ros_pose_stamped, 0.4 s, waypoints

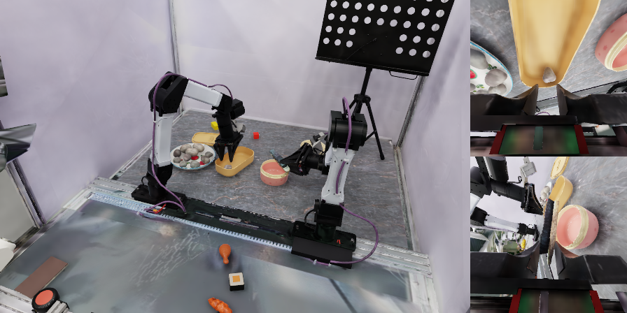R 246 -119 104, 30 94 -18, 33 -28 -90, 32. L 251 121 71, 2 -18 -98, -15 -97 17, 40. Camera -778 -256 817, 79 26 -56, 32 -95 0
right_pose: {position: {x: 0.2459, y: -0.1187, z: 0.1041}, orientation: {x: -0.767, y: -0.037, z: -0.225, w: 0.600}}
right_gripper: {position: 0.0323}
left_pose: {position: {x: 0.2509, y: 0.1207, z: 0.0707}, orientation: {x: 0.993, y: -0.073, z: 0.015, w: 0.089}}
left_gripper: {position: 0.0398}

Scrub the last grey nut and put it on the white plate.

right_pose: {position: {x: 0.2460, y: -0.1188, z: 0.1036}, orientation: {x: -0.767, y: -0.037, z: -0.226, w: 0.599}}
right_gripper: {position: 0.0000}
left_pose: {position: {x: 0.2492, y: 0.1207, z: 0.0696}, orientation: {x: 0.989, y: -0.102, z: 0.034, w: 0.106}}
left_gripper: {position: 0.0397}
